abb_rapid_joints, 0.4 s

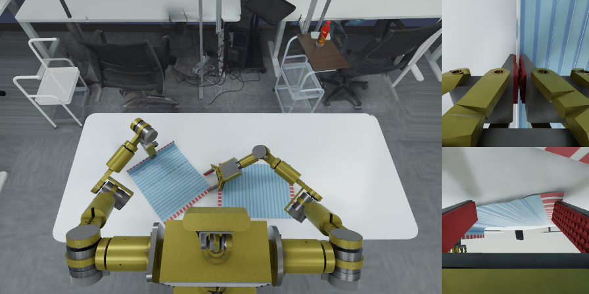R joints -55 92 -142 64 80 -65 -74, 414 56 15, -25 81 -53, -96 -29 1, 81. L joints -132 -81 130 -82 -29 107 11, 553 360 35, 8 3 -100, -77 -64 -8, 2. Camera -111 -1 1320, 49 -1 -87, 1 -100 2
T_ROB_R: MoveAbsJ [-54.9,92.5,-141.8,63.6,80.0,-65.0,-73.6], vmax, fine, tool0;
T_ROB_R: g_MoveTo 81.5;
T_ROB_L: MoveAbsJ [-132.1,-81.2,130.4,-82.0,-29.1,107.0,11.5], vmax, fine, tool0;
T_ROB_L: g_MoveTo 1.8;

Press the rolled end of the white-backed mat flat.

T_ROB_R: MoveAbsJ [-54.9,92.6,-142.0,63.6,80.1,-65.3,-73.8], vmax, fine, tool0;
T_ROB_R: g_MoveTo 82.8;
T_ROB_L: MoveAbsJ [-131.4,-80.6,130.1,-83.0,-29.0,107.3,10.9], vmax, fine, tool0;
T_ROB_L: g_MoveTo 0.0;
